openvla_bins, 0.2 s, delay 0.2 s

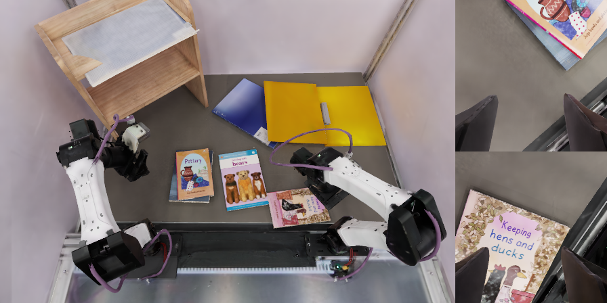R 322 151 905, 52 31 79, 49 66 -58, 66. L -271 40 842, 48 -3 88, 72 59 -37, 59. Camera 954, -4 -48 -87

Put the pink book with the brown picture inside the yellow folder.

122 129 125 121 123 100 183 133 124 145 107 121 123 172
